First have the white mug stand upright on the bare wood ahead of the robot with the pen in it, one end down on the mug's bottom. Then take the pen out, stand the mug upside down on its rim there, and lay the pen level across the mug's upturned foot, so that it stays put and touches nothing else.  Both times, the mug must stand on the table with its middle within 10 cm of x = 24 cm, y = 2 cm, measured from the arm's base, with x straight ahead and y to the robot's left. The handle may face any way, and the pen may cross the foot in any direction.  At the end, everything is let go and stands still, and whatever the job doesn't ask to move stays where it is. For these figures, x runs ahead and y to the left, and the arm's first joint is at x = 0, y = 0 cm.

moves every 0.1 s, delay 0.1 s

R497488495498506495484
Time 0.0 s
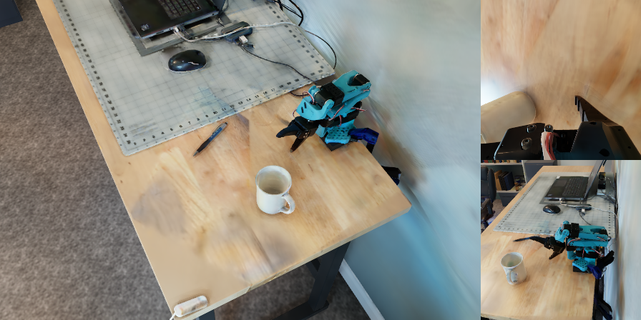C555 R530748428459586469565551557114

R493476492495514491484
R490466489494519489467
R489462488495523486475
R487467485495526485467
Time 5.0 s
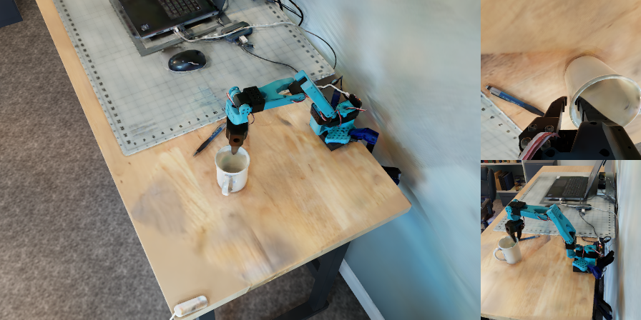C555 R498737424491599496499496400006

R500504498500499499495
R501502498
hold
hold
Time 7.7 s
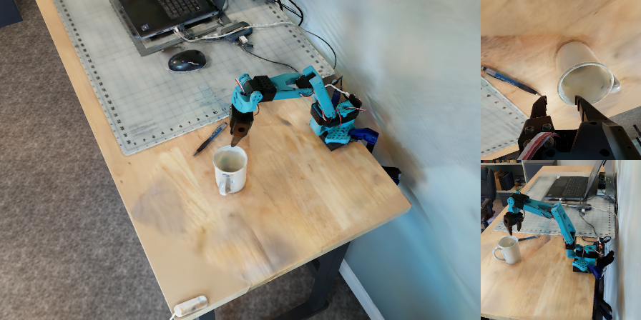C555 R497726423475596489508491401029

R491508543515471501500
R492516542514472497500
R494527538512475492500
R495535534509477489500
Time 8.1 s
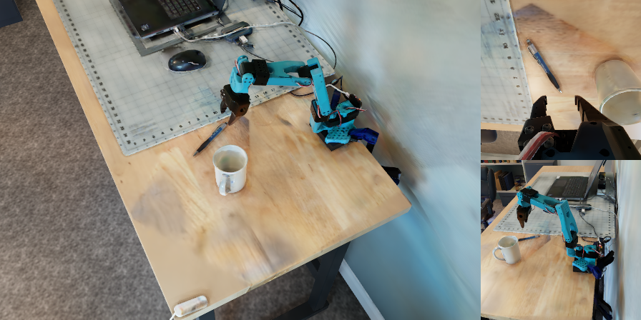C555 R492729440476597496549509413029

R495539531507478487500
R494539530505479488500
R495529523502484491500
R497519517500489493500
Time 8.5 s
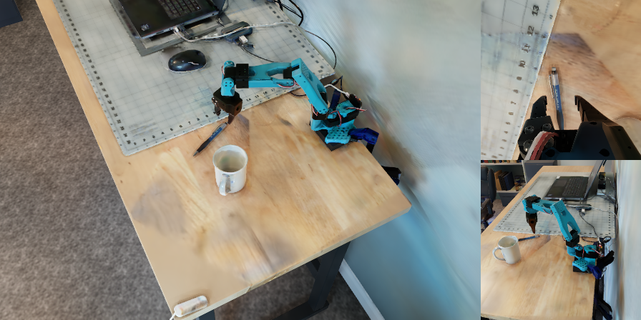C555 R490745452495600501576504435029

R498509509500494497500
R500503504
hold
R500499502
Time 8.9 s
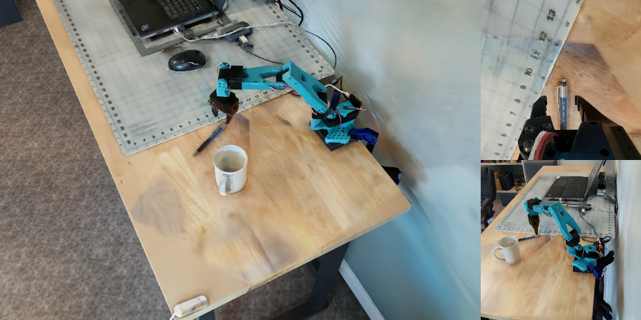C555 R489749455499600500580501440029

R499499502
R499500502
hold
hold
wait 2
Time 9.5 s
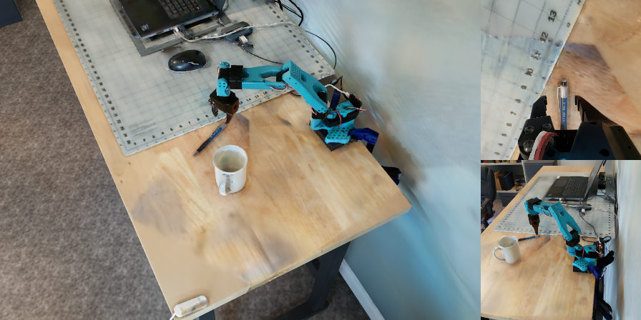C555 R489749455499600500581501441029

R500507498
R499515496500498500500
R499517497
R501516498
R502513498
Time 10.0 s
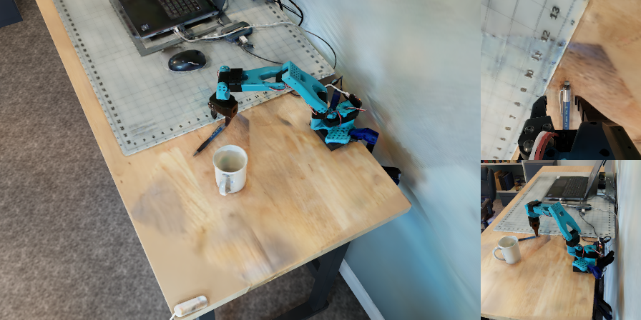C555 R489753455497600501581503441029

R501509499
R501505499
R501503499
R501501499
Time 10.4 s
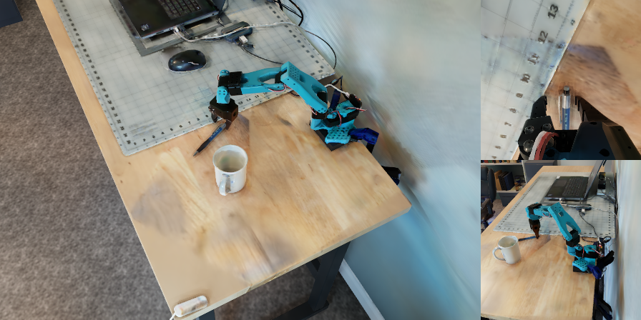C555 R489756455498600501581502441029

R501502498
R500501498
R501502499
R501501499
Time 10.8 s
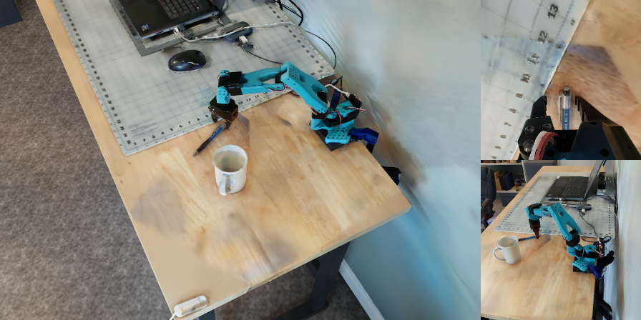C555 R489756455498600501581502441029

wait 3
R500501499500500499470
R500501499500500500470
R500501499500500500482
R500500499500500500487
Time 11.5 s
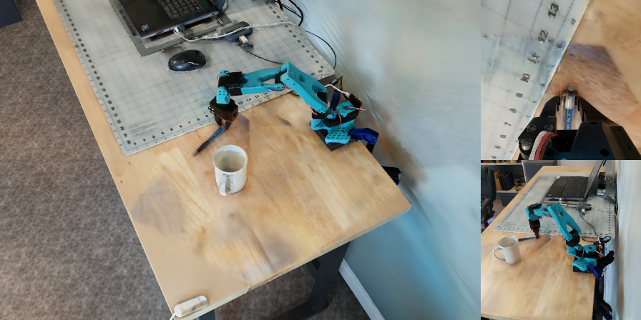C555 R489756455498600501581502441013

R501500499500500499487
R501500500500500499487
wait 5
R500486501500501502490
R500471500500500504490
R499458496501496509490
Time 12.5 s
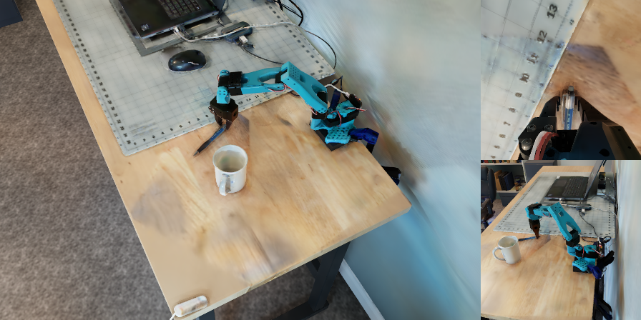C555 R489754455498600501581502441013

R498453493501493512490
R499451482502481516490
R498450473504471521490
R498447465505466525490
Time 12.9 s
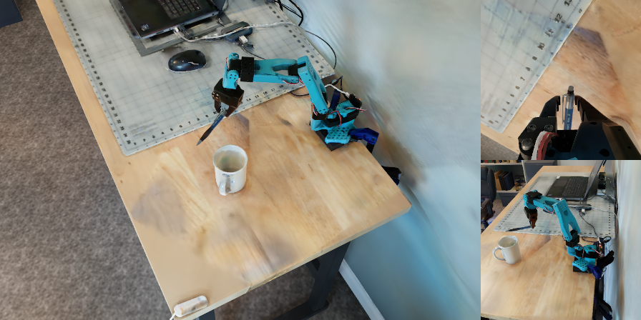C555 R489735449479598500590519460013

R499447464506465526490
R500449464507464526490
R501453465508466525490
R500457468510466526490
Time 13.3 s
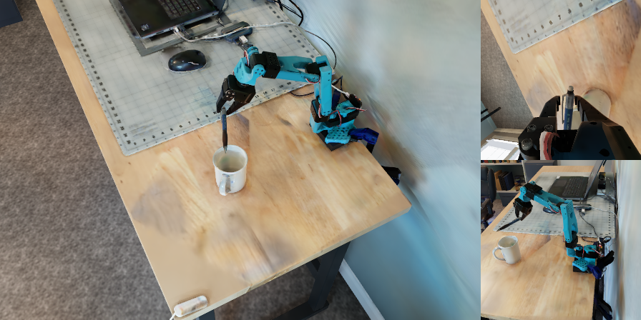C555 R489716433452587489586549513013

R499462472512467527490
R499473477515468526490
R501482479519468525490
R502490482522470524490
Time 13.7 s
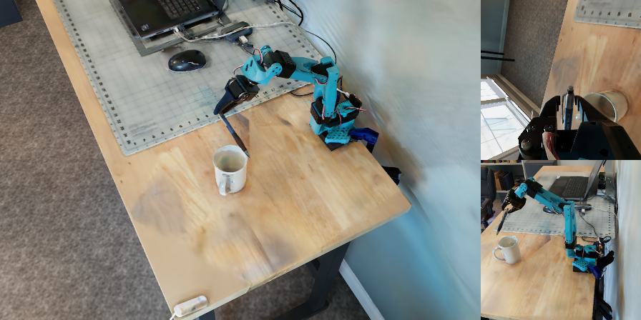C555 R488703421432568473543566561013

R501491483523472525490
R501490484523474526490
R502490483523475527490
R502490483524476528490
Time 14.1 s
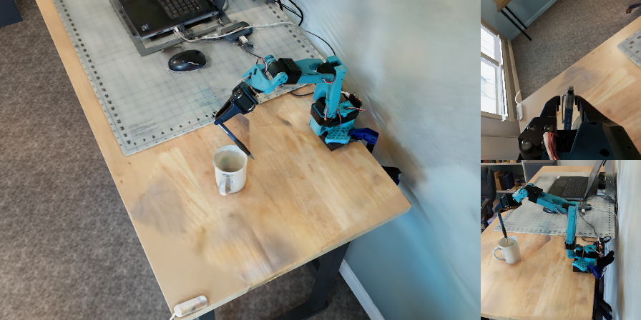C555 R489701412424553462487545588013

R502489483524478530490
R501491488518485523490
R501493493512490516490
R501495497506496509490
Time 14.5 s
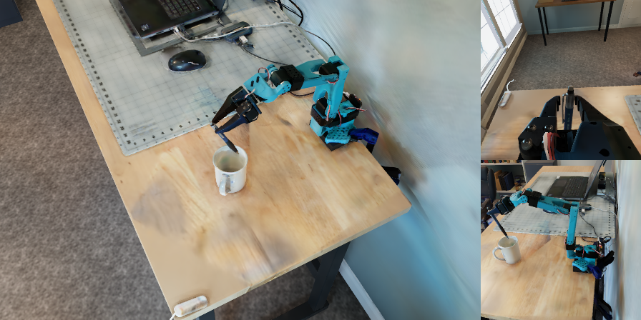C555 R489698406420538452451505587013

R501496500501499503490
R501495502
R500496502
R500496502
R501495501
R501496502
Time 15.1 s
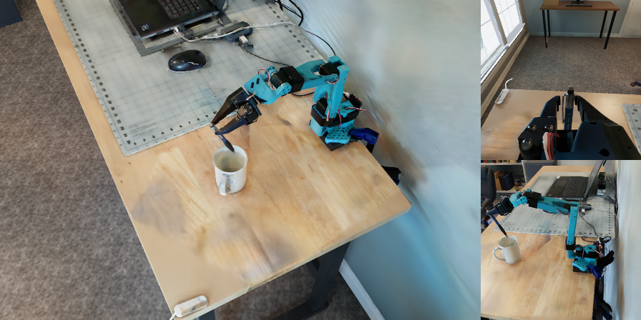C555 R489698405420536451448500585013

R500497501
hold
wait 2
R500511500
R500520500
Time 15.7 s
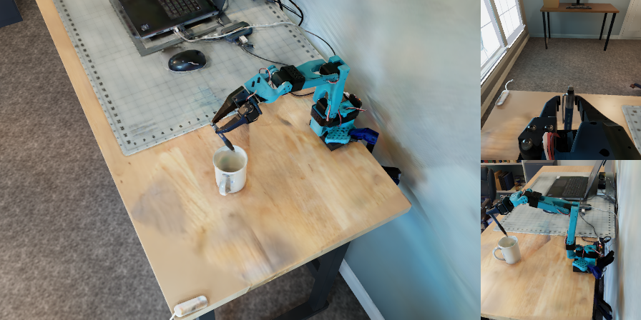C555 R489698405420534451448500585013

R500530500501500500490
R501534500
R501538501
R500538501501500500490
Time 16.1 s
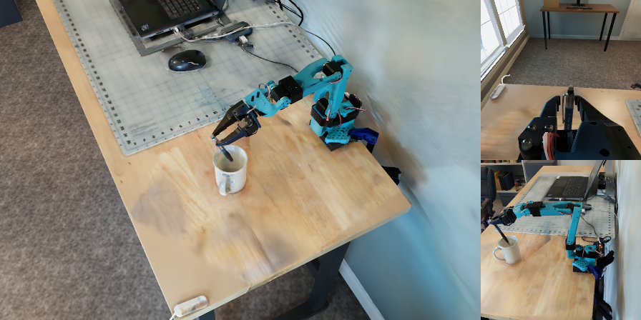C555 R489709405419533451448499585013

R500534500
R501531500502500498490
R500522500
R500519500
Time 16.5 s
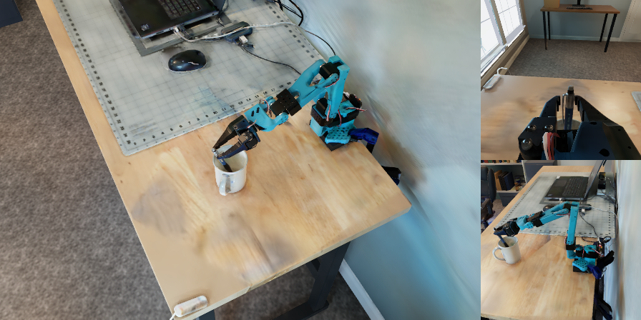C555 R489721405419532451447499585013

R500513500
R500510501
R500505501
R500503500
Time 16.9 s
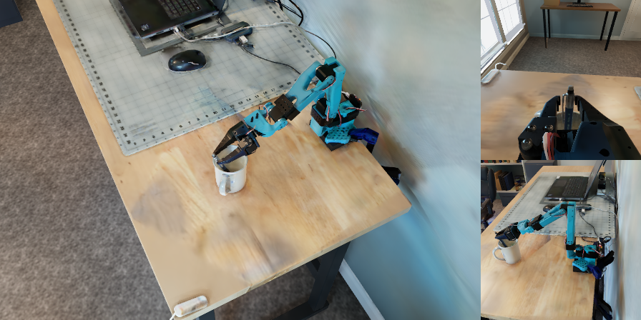C555 R489725405419532451447499585013

R500503500
R501503500
R501502500
R500502501
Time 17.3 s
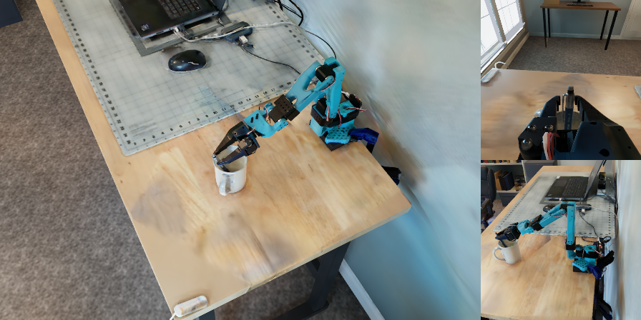C555 R489725405419533451447499585013

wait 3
R499501501501500499514
R498501504501501499510
R497499505500502500518
R496498506499503500512
R502496508500502500508
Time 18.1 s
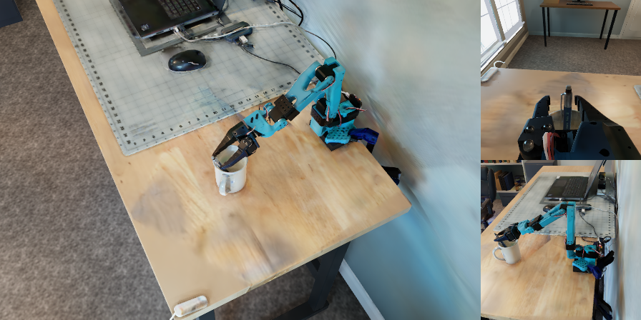C555 R489725406419533451448498585028

R509494509
R509494508
R507497506
R504498505
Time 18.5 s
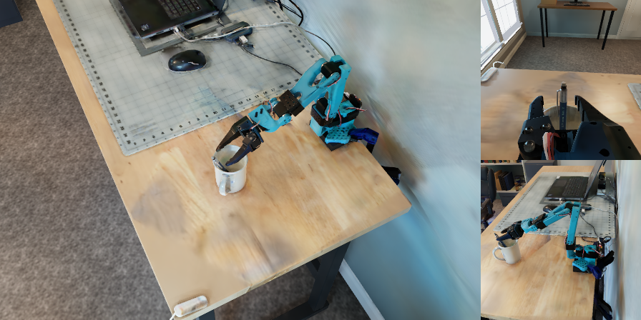C555 R491724408418533452449498586033

R501499502
hold
hold
hold
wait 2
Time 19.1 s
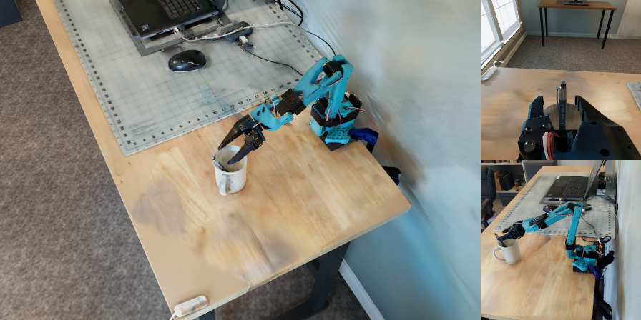C555 R492723409418533452449498586033

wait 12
R495501495
R490501490499499501500
R488505487499498499500
R489507487500498497500
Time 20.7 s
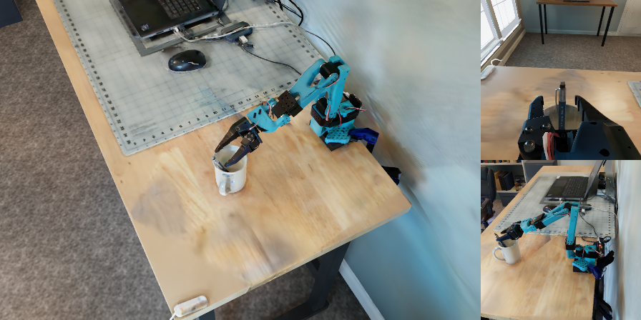C555 R489725408419535453449498586033

R494504490499498499494
R500500491499498500494
R502500494499498500468
R501499496499499500471
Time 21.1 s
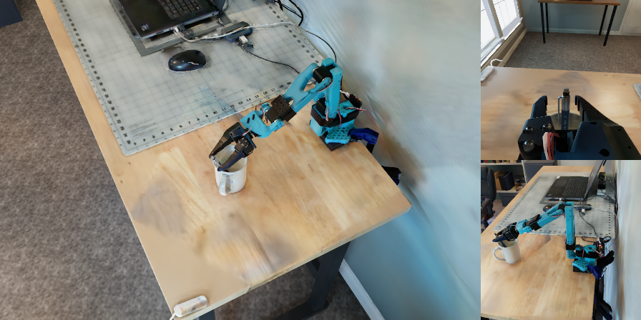C555 R487726405420535452448498585023

R501501497499499500483
R501500497499499500487
R501501497500499499487
R501501497500499500487
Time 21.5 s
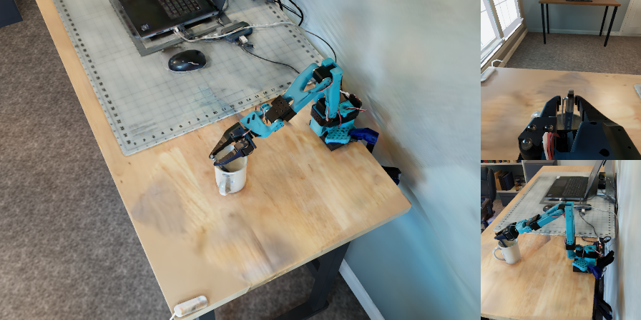C555 R487726405420535452448498585013

R501500498
R501501499
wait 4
R502492501499500500490
R505483503498500501490
R504462504497501503490
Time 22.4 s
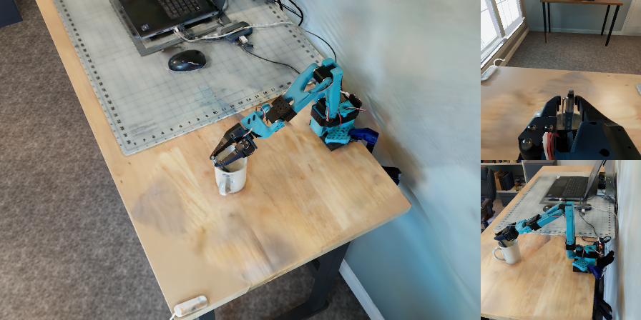C555 R488724404420535451447498585013

R503448503497501503490
R501440502497501503490
R501439501
R512453498502497496490
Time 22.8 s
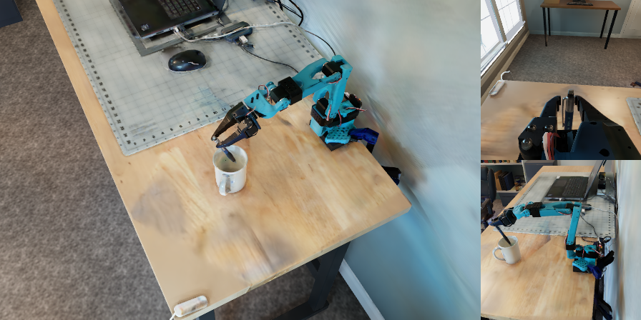C555 R489706405420535451447499585013

R523469494505494490490
R534500488512489483490
R543521485516486478490
R539543487520487476490
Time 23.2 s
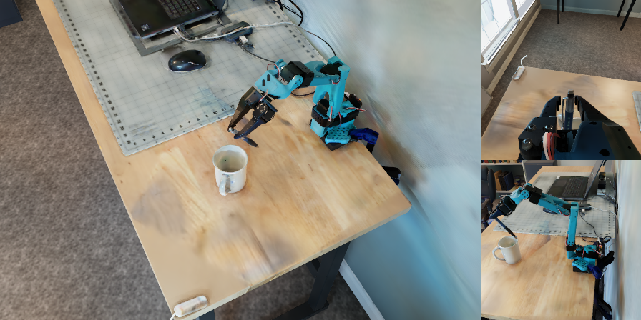C555 R501700401436557449437499577013

R531553491521489477490
R529561493524490477490
R529560493524489479490
R528559493524489480490
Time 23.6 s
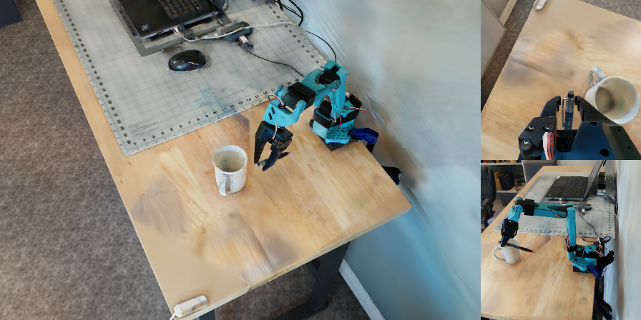C555 R515722396468587463423499564013

R527556492524489482490
R522551494521491486490
R517544494516493489490
R508532497508497495490
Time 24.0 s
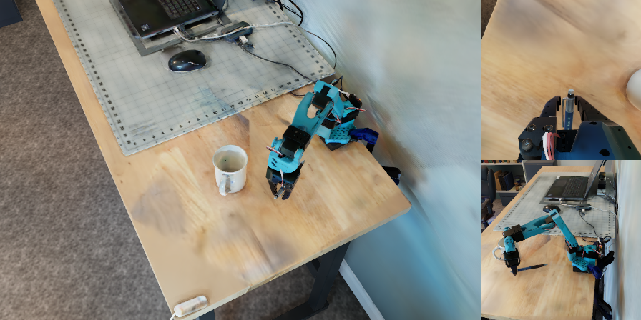C555 R527747394496600495414499550013

R501522499
R498512499
R499507502
R499502501
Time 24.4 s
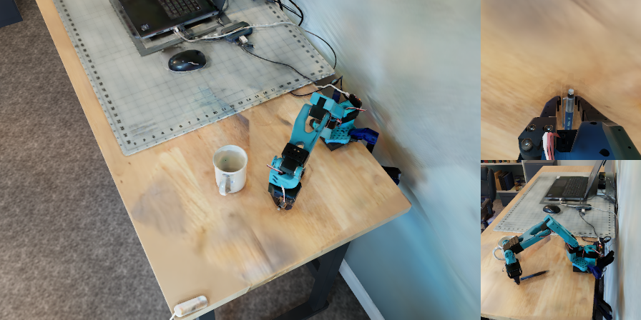C555 R528755393499600499412499548013

hold
hold
hold
hold
hold
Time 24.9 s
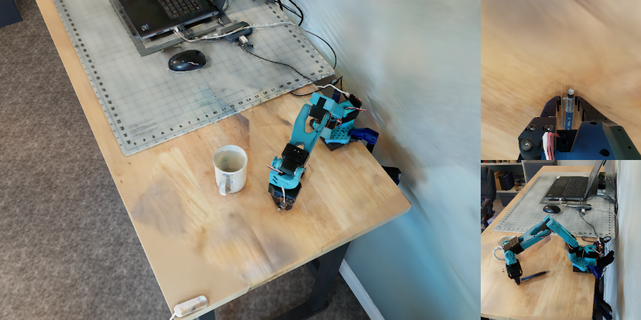C555 R528755393499600499412499548013

hold
hold
R498500501501500500514
R497500501500501500510
R497499501500501500517
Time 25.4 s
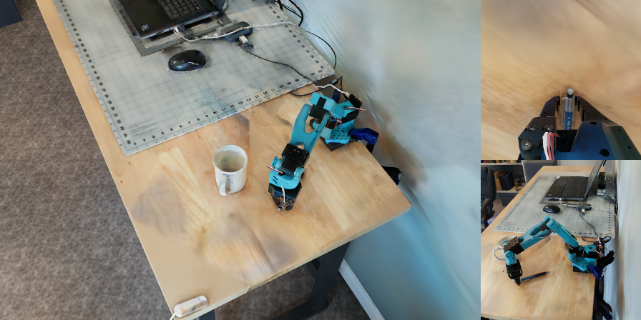C555 R528755394499600500412499548014

R495499502500502500510
R497500501500501500506
hold
hold
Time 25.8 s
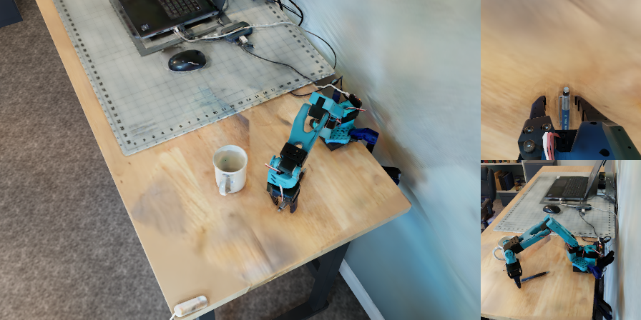C555 R527755394499600500413499550030

hold
R499488501499500501500
R498476503498501502500
R491470513484506511512
R491483514484507511512
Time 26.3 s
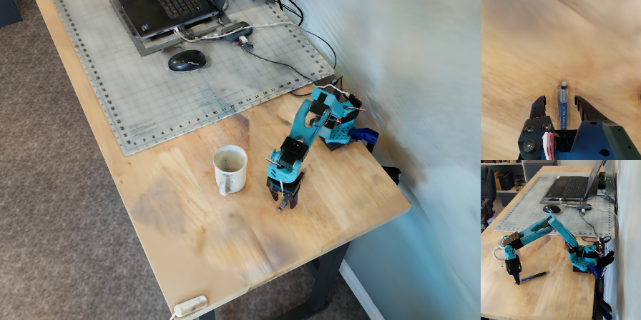C555 R526749395495600494414499552032

R489483524479510515508
R482478532471516524516
R479476539469520529515
R479483540473520529529
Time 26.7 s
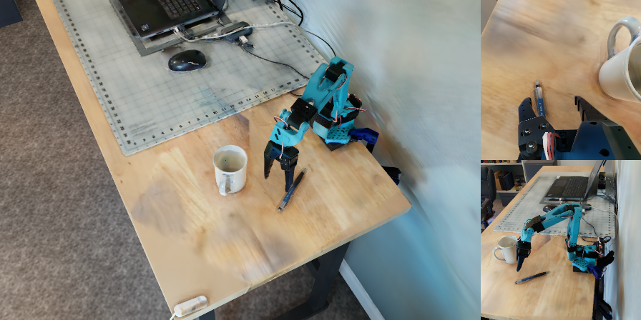C555 R519740404465586462426499567050

R477488537477521529522
R477495534482519527535
R477498532485519525525
R478502518489512521524
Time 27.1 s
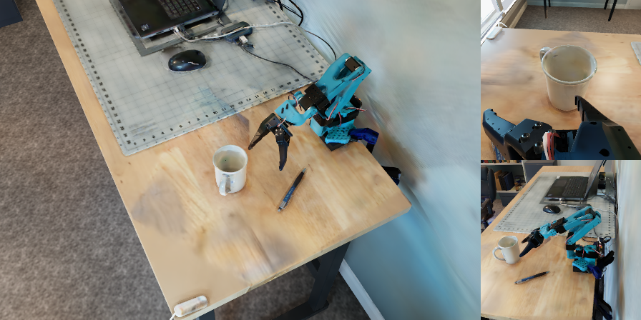C555 R509734417426550454447499585082

R486508506495505512512
R484509501495503513506
R485504500495503512500
R488507498497501508500
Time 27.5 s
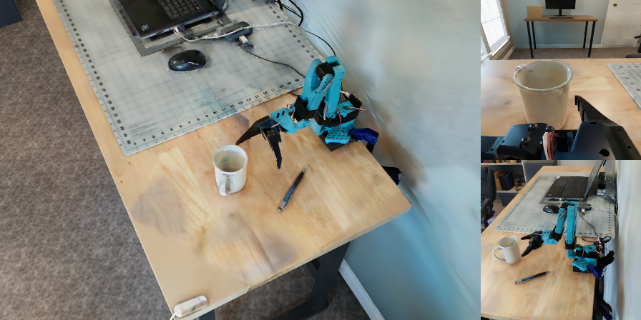C555 R500736421411521459458499591106

R486507495496500510500
R492505497498500506500
R497500500
R499498501
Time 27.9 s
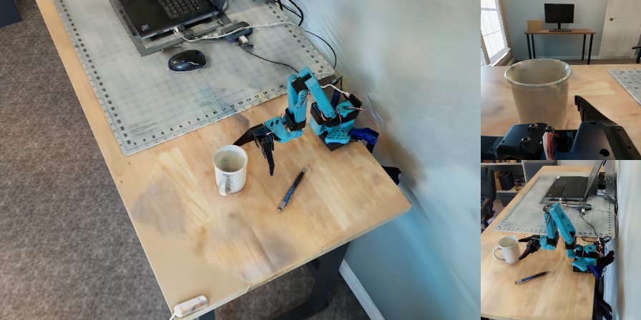C555 R497739420410512459459500591106

R499498500
R499498500
hold
R495502495499499502500
R491506491498498505500
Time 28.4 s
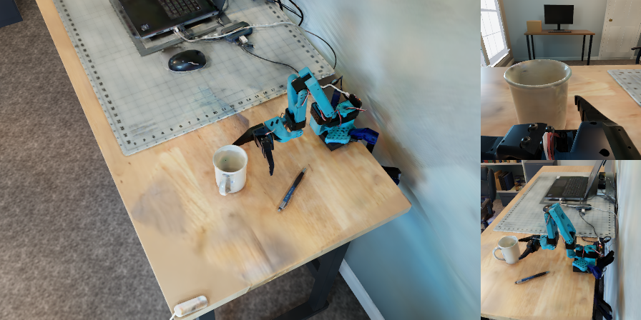C555 R496739420409510459459500591106

R490509491498498505495
R490507490498498505495
R493505491499498503490
R497504493500498501493
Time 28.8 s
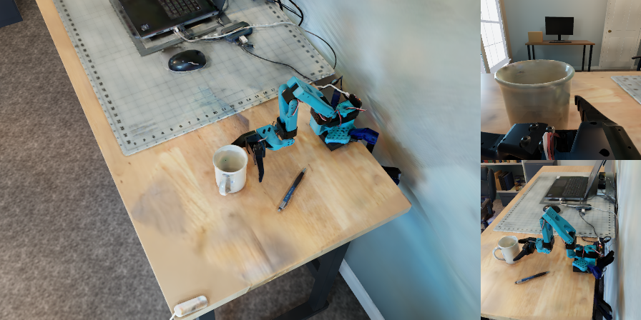C555 R492741417409503458458500591101

R499504496500499499460
R500502498500499500460
R501501498500499500460
R501502499500499499460
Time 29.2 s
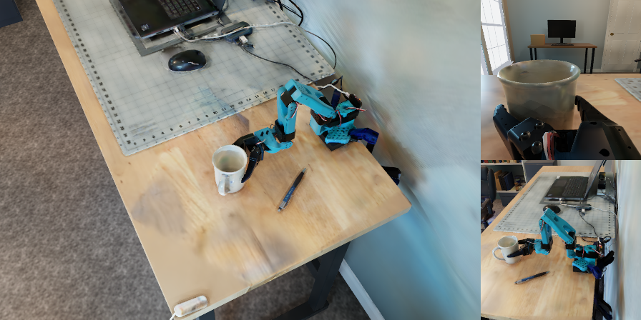C555 R491742416410501457457500590073

R501502499501500499460
R501502499501500499460
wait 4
R501491500495500498490
R501481500490500497490
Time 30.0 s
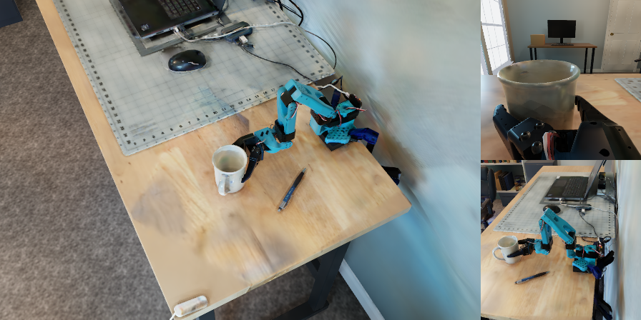C555 R491742416410501457457500590073

R501473499481499495490
R500470498474499494490
R498472494464498493490
R498479492456497490490
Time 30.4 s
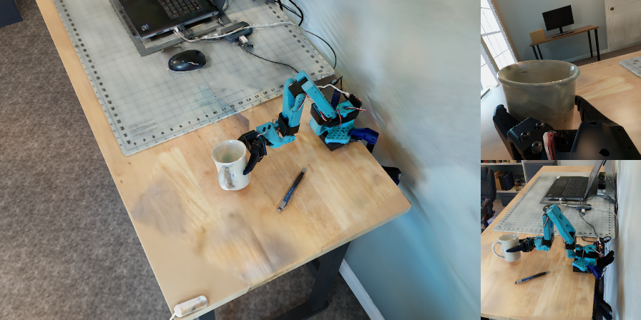C555 R492738416410508457461532586073

R500487492454496485490
R500487492453496484490
R499485491452496485490
R499486491452496484490
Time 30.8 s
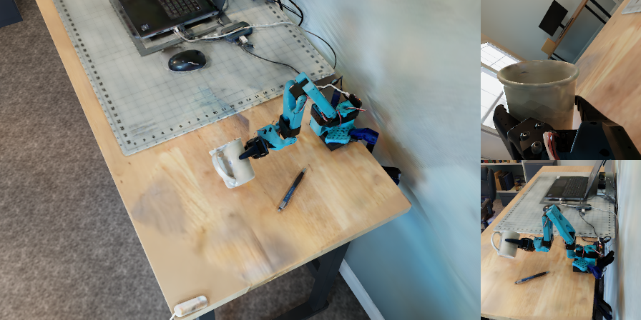C555 R494738414413508452483587546073

R500487491454496482490
R500487491454496481490
R500488490454496480490
R499488490454496479490
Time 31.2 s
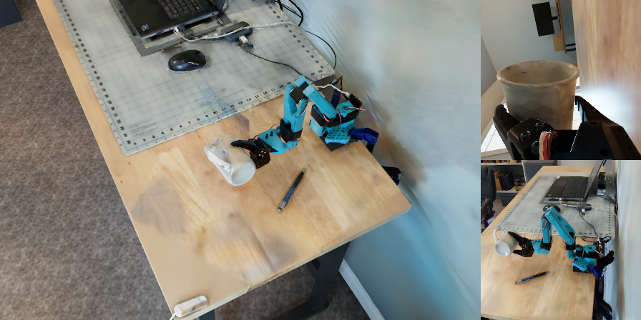C555 R495738411416508447520596483073

R499487491455496479490
R499486491455496479490
R499488491457497479490
R499489491459497479490
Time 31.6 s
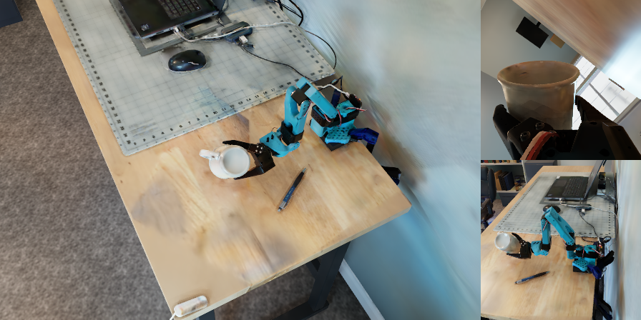C555 R496739408419509442553552433073

R498495493467498486490
R497500495475499492490
R497502496482499497490
R497502496489500502490
